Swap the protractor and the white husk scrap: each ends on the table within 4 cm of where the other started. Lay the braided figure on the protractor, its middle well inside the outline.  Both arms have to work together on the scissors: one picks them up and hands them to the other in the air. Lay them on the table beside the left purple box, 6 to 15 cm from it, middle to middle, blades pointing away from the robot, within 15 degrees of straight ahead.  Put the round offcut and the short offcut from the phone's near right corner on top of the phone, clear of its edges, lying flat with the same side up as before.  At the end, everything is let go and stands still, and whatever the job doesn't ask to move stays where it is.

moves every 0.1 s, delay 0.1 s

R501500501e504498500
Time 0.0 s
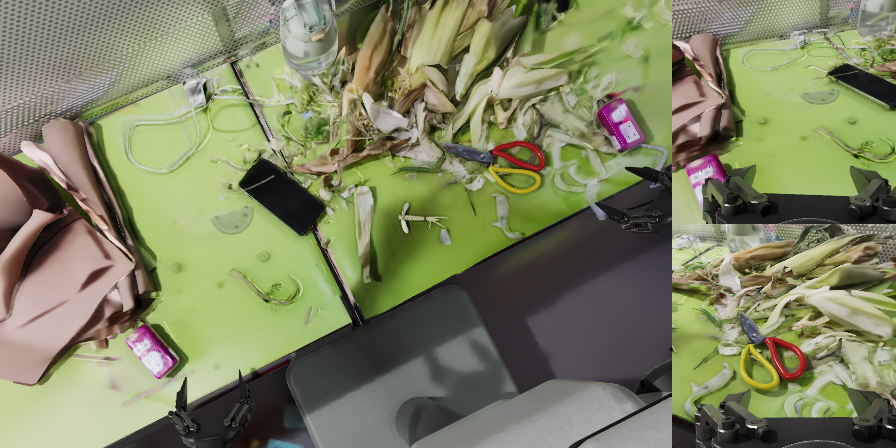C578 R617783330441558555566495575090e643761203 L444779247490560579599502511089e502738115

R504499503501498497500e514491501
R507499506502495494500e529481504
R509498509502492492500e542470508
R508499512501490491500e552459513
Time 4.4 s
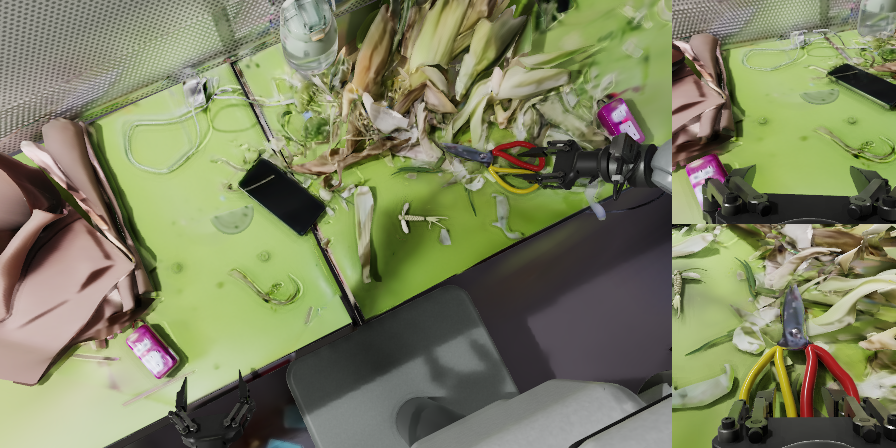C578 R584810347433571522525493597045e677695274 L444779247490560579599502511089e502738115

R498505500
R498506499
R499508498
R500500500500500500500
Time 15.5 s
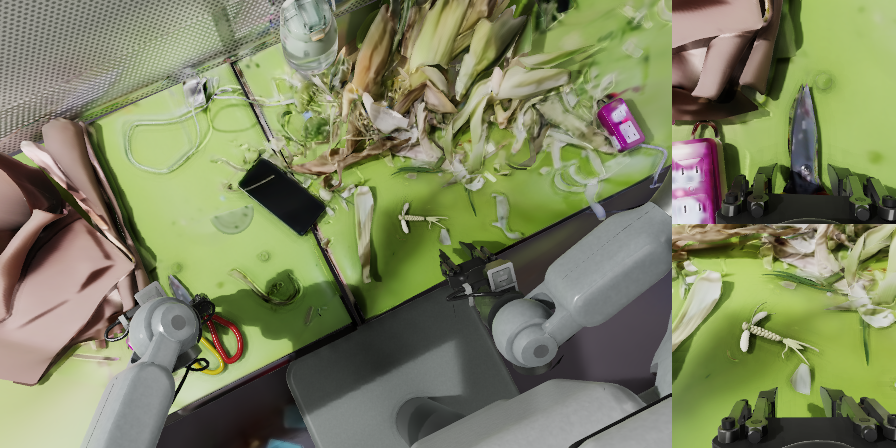C578 R548805306481581555591494540041e630710316 L426809275491598517583498556050e415700182

R500510509 L503474511501505500514
R500510507500501500500 L505474517502510500514
R500510505 L507482521503520499510
R500510504 L508489522504527499500
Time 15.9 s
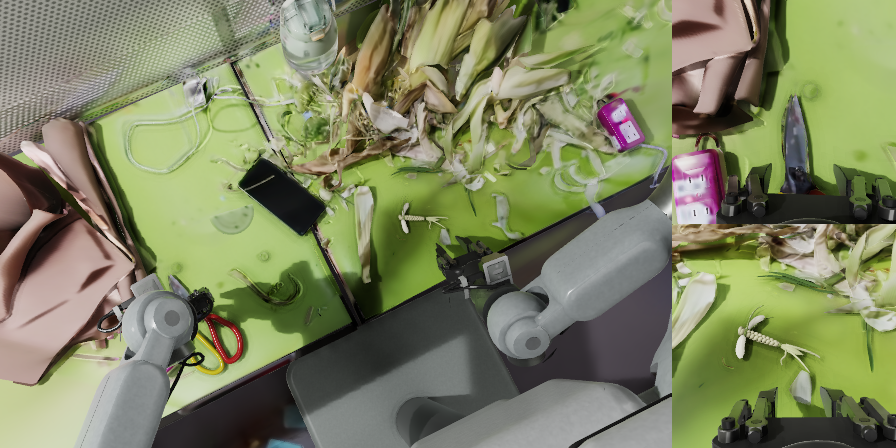C578 R548808309481581556592494539041e630710315 L428801279494598519589496546062e415697183

R500510503 L503495520503528500500
R500510503 L501498520503528501500
R500509502 L501500522503528501500
R500507501 L505502523502529500500e505482532
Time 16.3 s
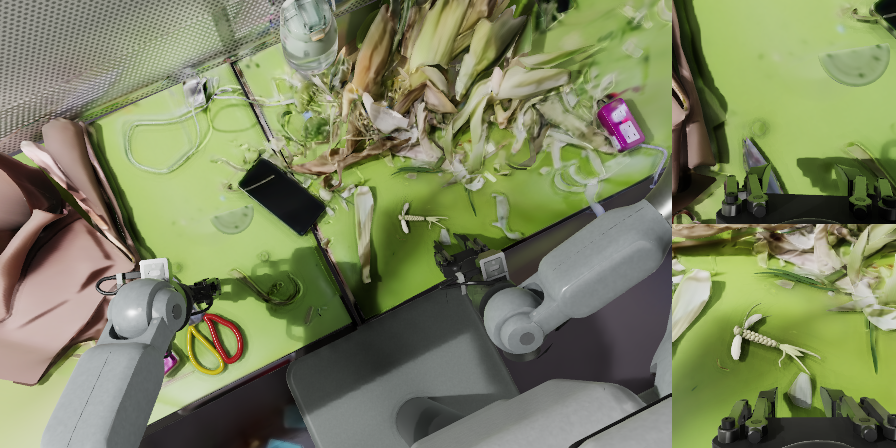C578 R548811311481581556592494539041e630711315 L433800288507597525600493500063e416681196

R500504499 L505501525503528499500e507482537
R501502499 L503501526503528500500
R501501498 L502502525503528500500
R501501498 L505502526503529500500
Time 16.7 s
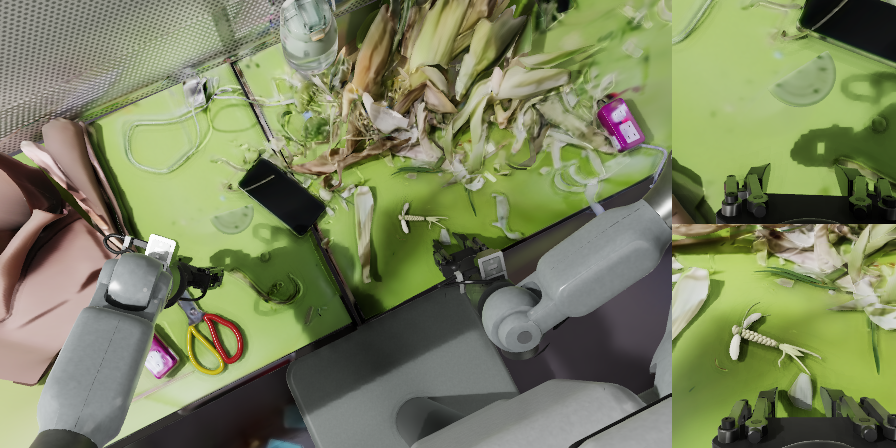C578 R547812311481581556592494539041e629712315 L436800298519595524590492458063e419676210

R501501498 L504503524503528500500
R501502499 L505503525504528499500
R501502499 L505503525504528499500
R501501499 L504503526503528500500
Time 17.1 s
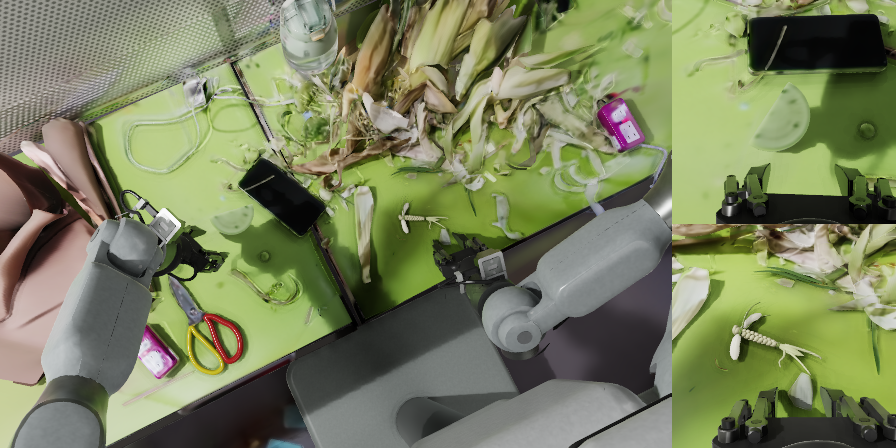C578 R547812311481581556592494539041e629712315 L440802307531593518564494424063e423677224

R501501499 L504502526503528500500
R501501499 L504502527504527500500e514521531
L502502521503519500500e510519521
L503501516502512499500
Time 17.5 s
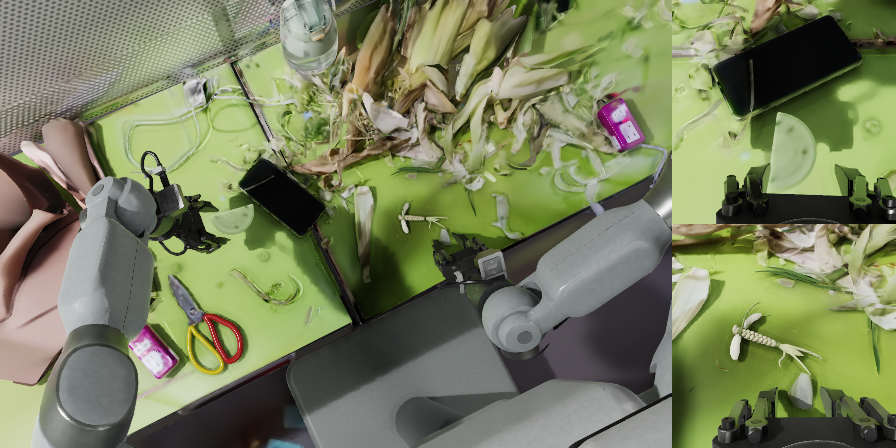C578 R547812311481581556592494539041e629712315 L442803316536593509532497405063e428682236

L501499509501506500500
L500499505
hold
hold
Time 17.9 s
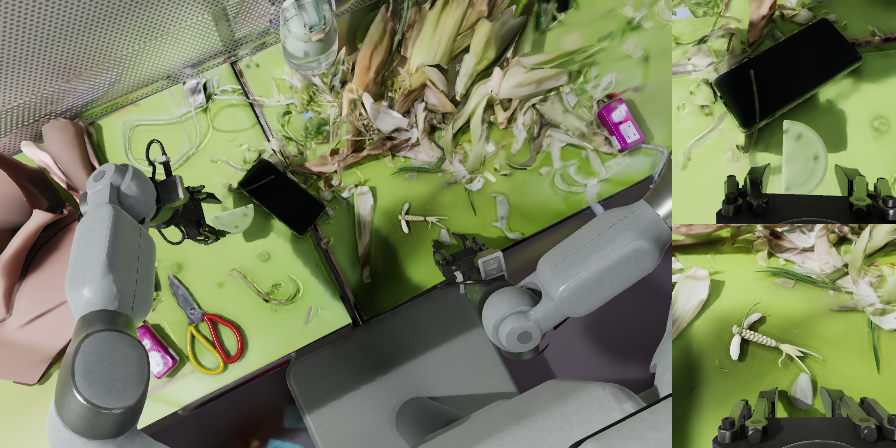C578 R547812311481581556592494539041e629712315 L442803318537593508527497404063e430684239

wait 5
L504505500
L508510499
L509513498500501500500
L508513497
L505512499
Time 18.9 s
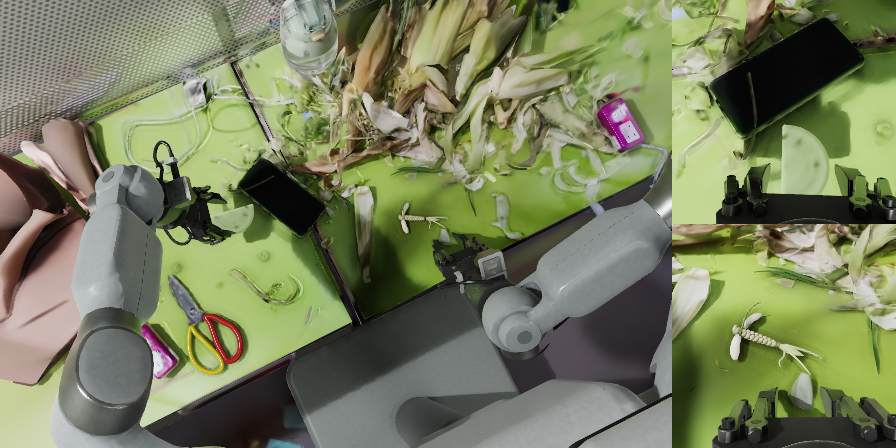C578 R547812311481581556592494539041e629712315 L444806318536593508527498404063e430686240

L504513499
L502511499
L500508499
L500504500
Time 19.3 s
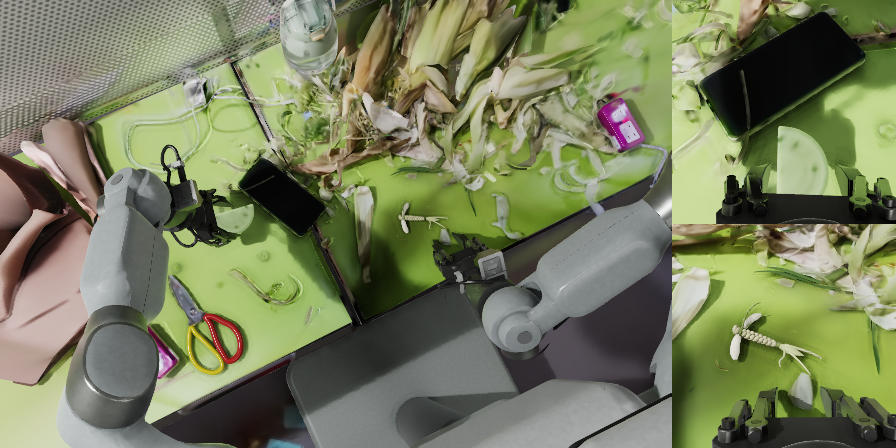C578 R547812311481581556592494539041e629712315 L445810318537593508526498404063e431688241

L500502500
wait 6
R501501499500500500495 L500501500500500500495
R501501499500500500495 L500501500500500500495
R501501499500501500492 L500501499500500500492
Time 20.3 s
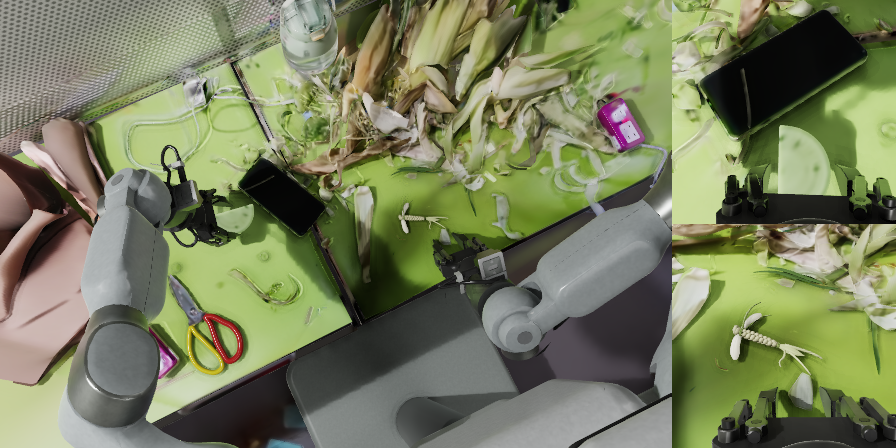C578 R547812311481581556592495539039e629712315 L445811318537593508526498404061e431688241

R501501499500500500492 L501501498500500499492
R500501499500500499492 L501501498500500499492
R500501499499500499492 L500501498499500500492
R500501499499500500492 L500501498499500500492
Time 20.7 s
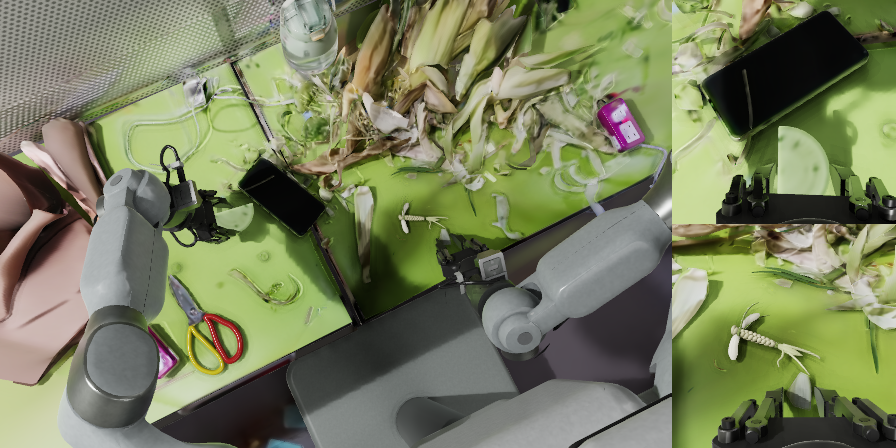C578 R548812311482581556592494538029e629712315 L445810318537592509526499404051e431689241

R500501499500500500492 L500501498499500500492
R500501499500499500492 L500501498500500500492
R500501499500500500492 L500501498500501500495
R500501499500500500492 L501501498500501500495
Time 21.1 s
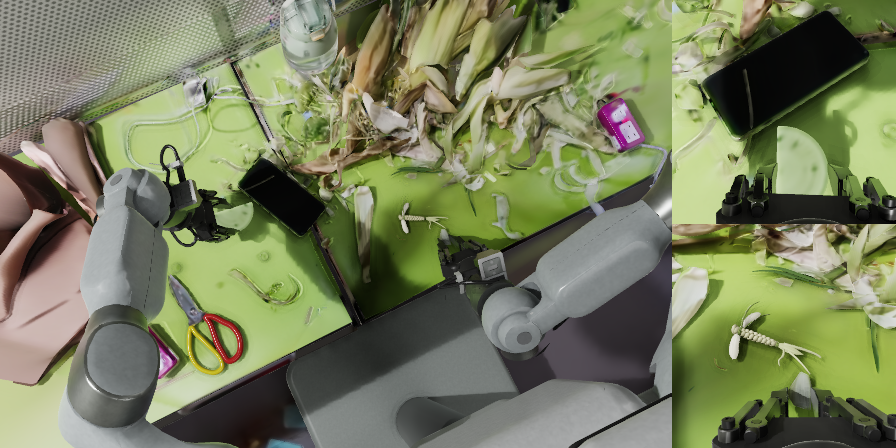C578 R547812311482581556592495538023e629712315 L445810318537592509526499404049e431689241

R500501499500500500495 L500501498499500500506
R500501499500500500495 L500501498
R501501500500500500506 L500501498
hold
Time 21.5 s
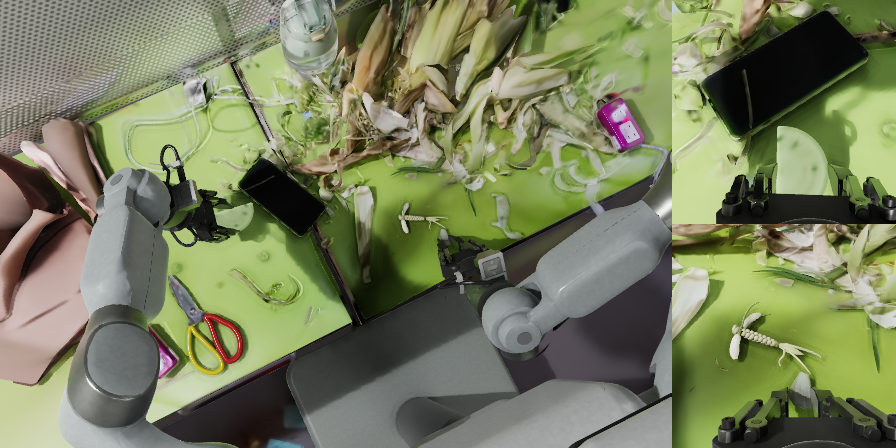C578 R547812311481581556592495538023e629712315 L445810318537593509526498404049e431689241

hold
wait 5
R501491499 L500492498
R500482499 L500483497
R494468503 L500473494501498500500
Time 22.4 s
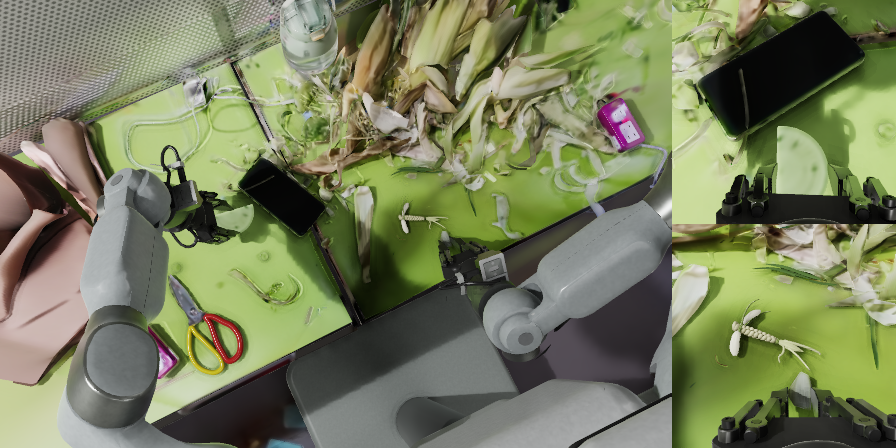C578 R548810310482582555592494539023e629711315 L446809316537593507526497404050e430686239

R486459506 L499466493502495500500
R465464508503491503500 L501473488501484500500
R448473509504481505500e485475509 L503482487501475499500
R439485510504479505500e479478510 L505489480501472499500e478496450
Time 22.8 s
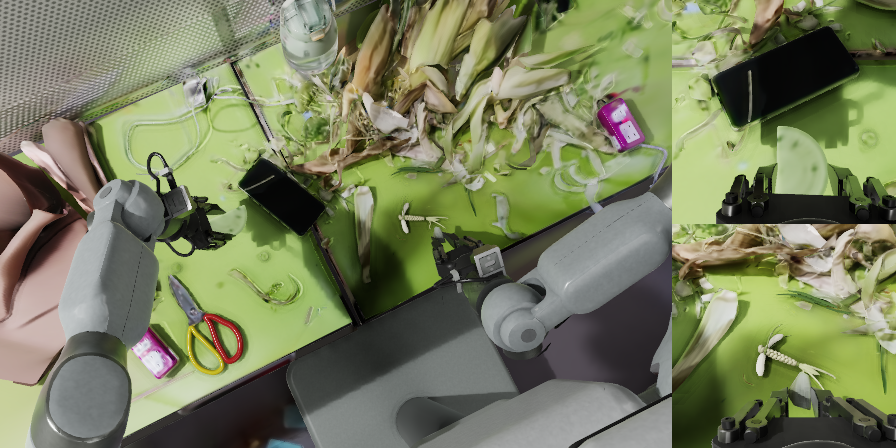C578 R537799310473581552586497550023e627705317 L444800312533593516548498412050e424680228

R437491513505480504500 L505490479501472499500e479503447
R434495511505480504500 L509490479501473498500
R433495511505479505500 L509491480501473499500
R433495511504479505500 L507492478501472499500
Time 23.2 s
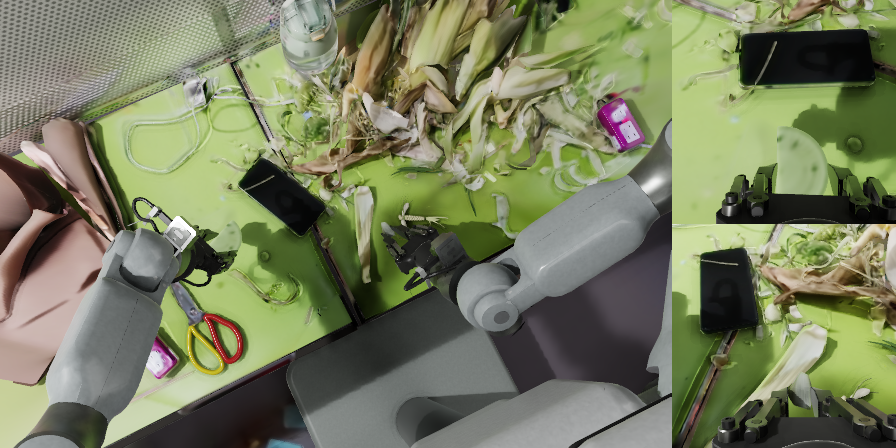C578 R515798312456577546570498571023e619701320 L444799304525593527577498436050e418680211

R435495512504480504500 L507492478502473499500
R433493513505480505500 L506492478502473499500
R433493512505480505500 L507494477501472499500e498505469
R434494512505480505500 L507494477501473499500e499501476
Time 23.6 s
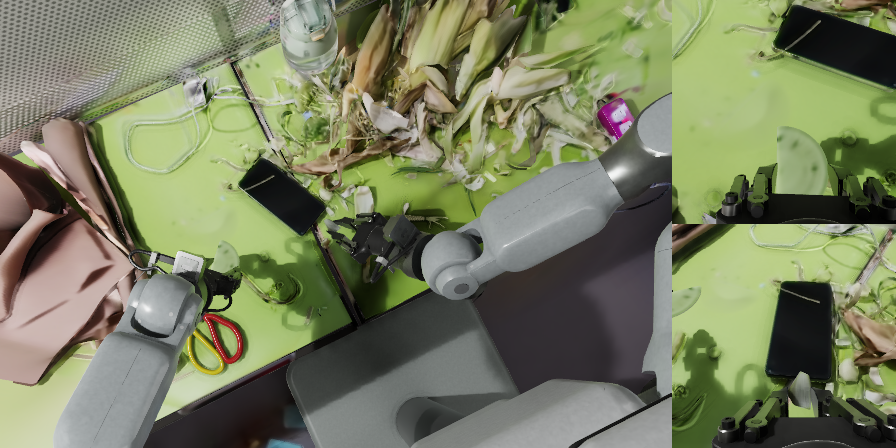C578 R486798314438572530543499590023e607698322 L445798292510593536598498480050e415684193

R433494512505480505500 L505493478501474500500
R434495512505481504500 L503494484501480500500
R435494511504481504500 L504495491501488500500
R442497509504483504500 L502496498501494500500
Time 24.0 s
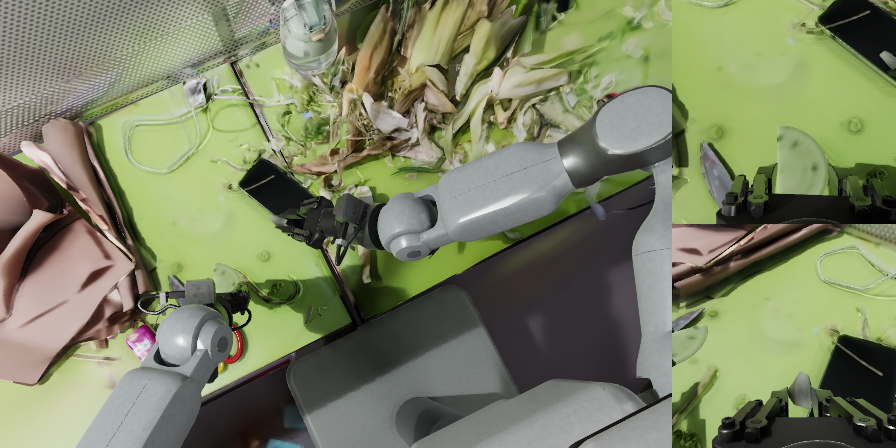C578 R460798316427567513515497599023e594698323 L446797285498593537600498509050e415685187

R450501510504486504500 L501497502
R465513505503492502500 L499497503e501488506
R477524504 L499497503e501485507
R488524499 L497495504
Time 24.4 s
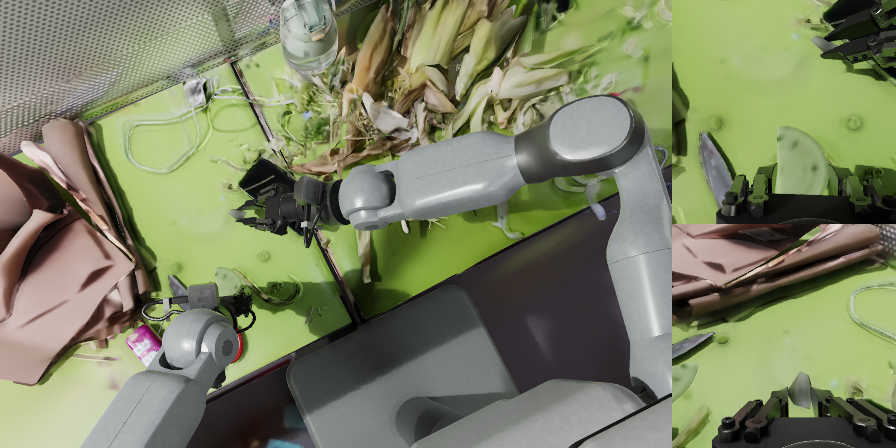C578 R447801319424564506503494600023e583701322 L447797284498593537599498510050e415684187

R492519499e493521496 L498496504
R495512501e499518497 L499498502
R497509500 Le502487506
R498503501500500500514 L499498501e502487506
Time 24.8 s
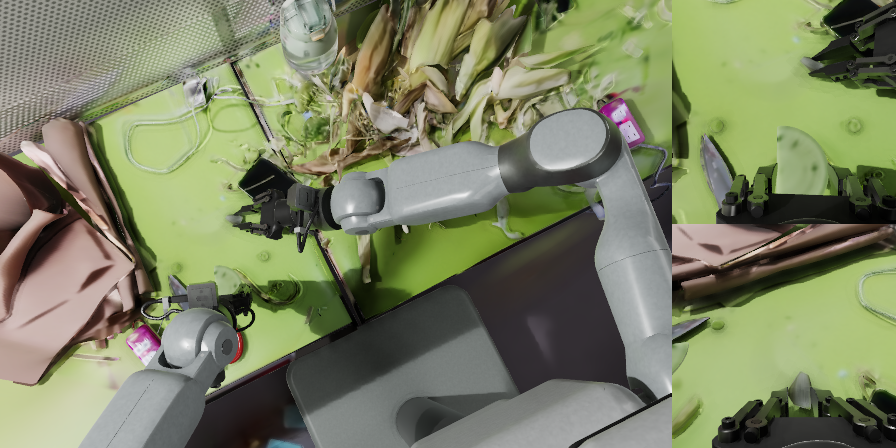C578 R445810318424565506502493600023e580708320 L447796285498593538599498511050e415682188

R497499501500500501513 L498499500
R497497501501500501510 L500500500
R497497501
R497496502
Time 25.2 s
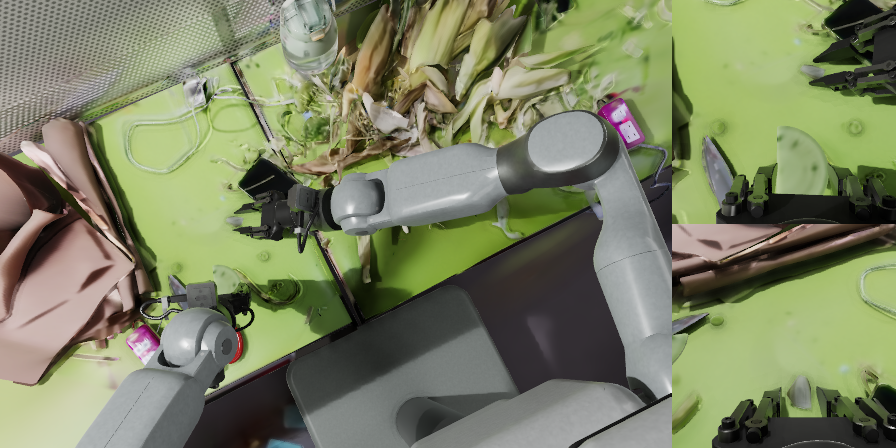C578 R444810318424565506502494600035e579709320 L446796285498593538599498510050e415680189

R498496501
R498496502
R499497501
R499498502
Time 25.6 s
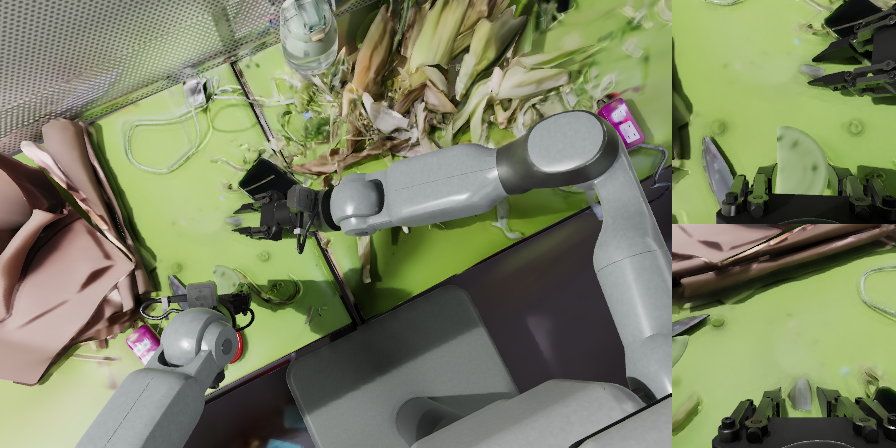C578 R444810318424565506502493600035e579709320 L446796285498593538599498510050e415680190

R499499501
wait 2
R502489500
R505480500
R516470501500500499495
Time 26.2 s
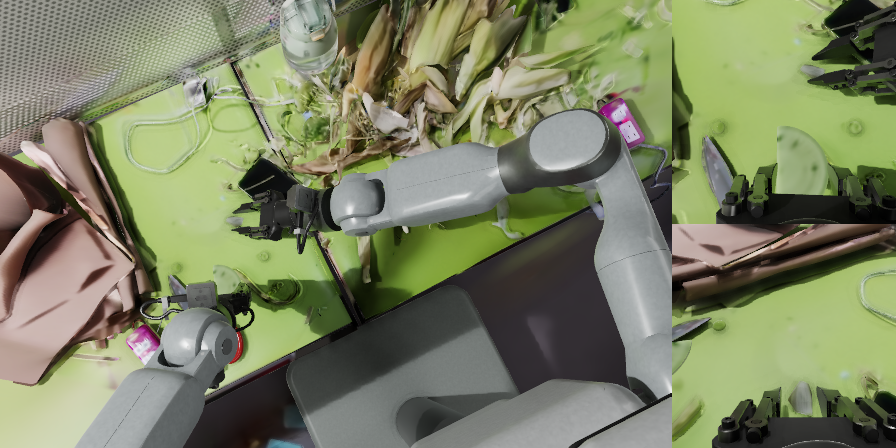C578 R444806318424564506502493600035e582705321 L446796285498593538599498510050e415679190

R526466502499500499495 Le501491505
R544474504499500496493 Le502489507
R559485506500500493495
R569495505500500492500e555480502
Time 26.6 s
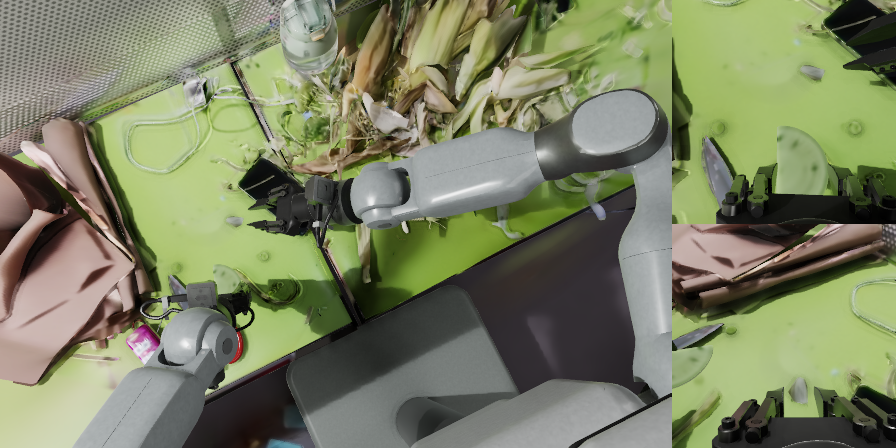C578 R456796318426567505501494600029e592698323 L446796286498593538599498510050e416677191

R572499505500501493500e557483498
R574502504499501493500 Le502489507
R574503504499500492500 Le503488508
R573501505499500492500 L508499503
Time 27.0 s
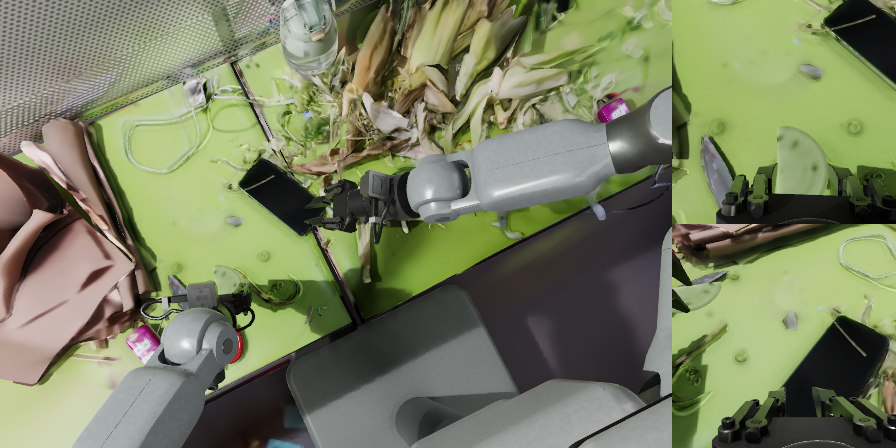C578 R487796318435575504499494600027e616689321 L446796285498593538599498510050e416676194

R572500504500501492500 L517500506
R572500504500501492500 L532500511
R572500502499501492500 L540500513
R569501504499501493500 L546499514
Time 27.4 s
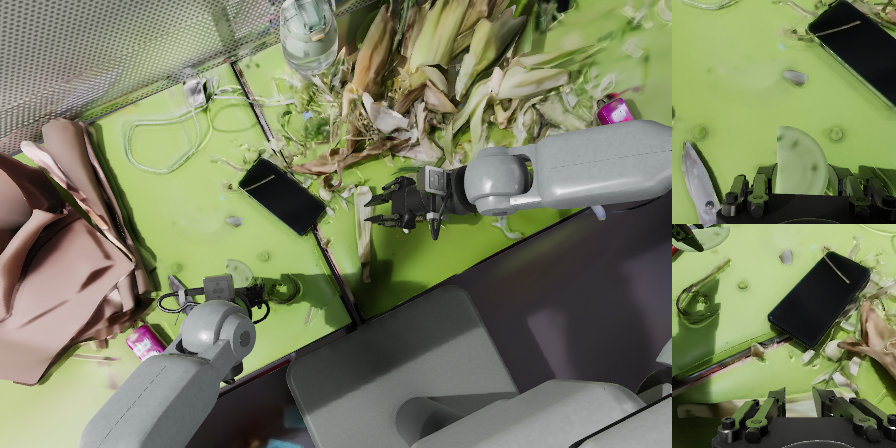C578 R515796319444583504498494600027e635683314 L457796290497593538599498511050e417675203

R566501503499501493500 L546500514
R551511503499501495500 L541500513e506508533
R535519502499501497500 L535501511e506511527
R519522499e500498500 L524501507
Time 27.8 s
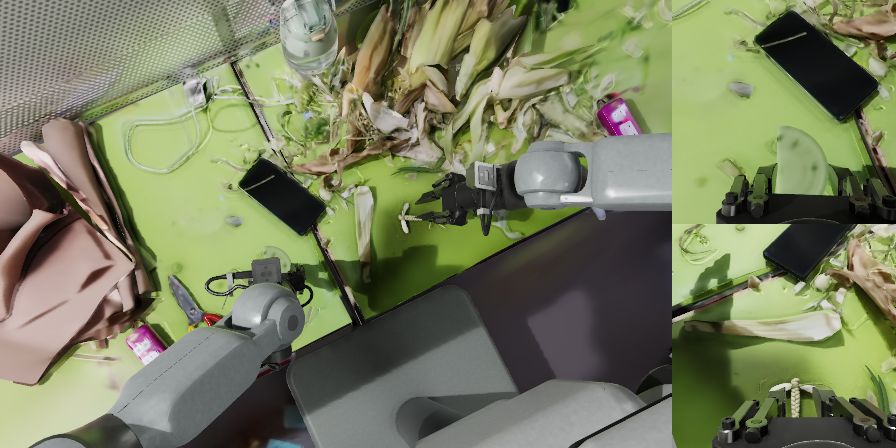C578 R534800321449586504497494600027e648682306 L472795295497593538599498511050e420676216

R509520498e492497505 L516500505
R504512498 L506501501
R503505499 L502501500
R502503498
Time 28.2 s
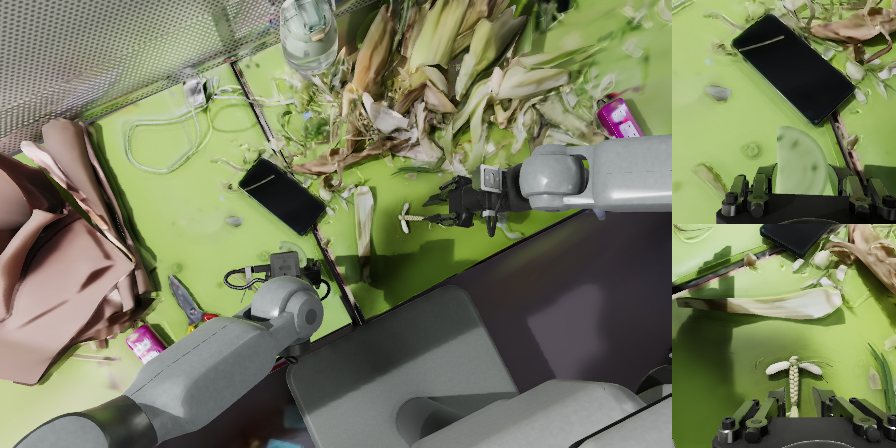C578 R536804321450586504498494600027e648681307 L476795296498593538599498510050e421677220

R502503498
R502503498
R502503498
R502502498
R501501498
hold
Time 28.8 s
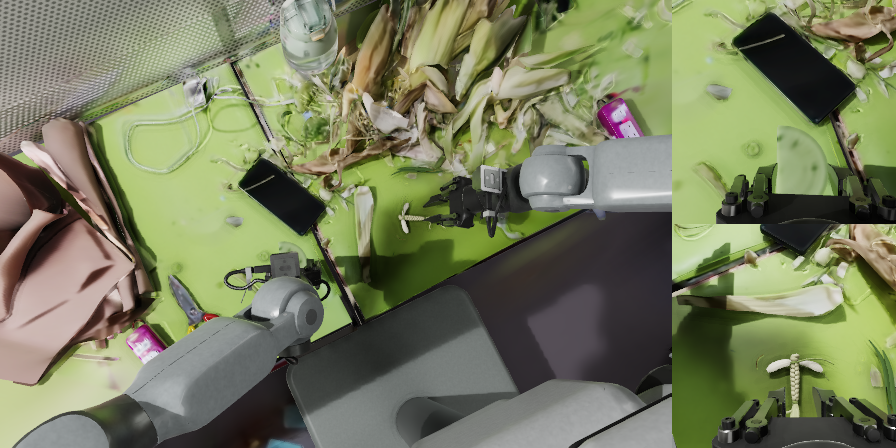C578 R537804321450587503498495600027e647681307 L476795296498593538599498510050e421677220

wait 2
R496505499
R492510498
R491511499
R492510500
